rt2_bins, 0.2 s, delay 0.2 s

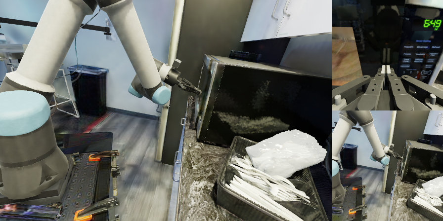R 572 197 196, 84 -42 -34, -45 -89 1, 1. Camera 221 -392 382, 31 86 -41, 95 -28 12

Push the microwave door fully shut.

0 129 127 128 128 128 128 255
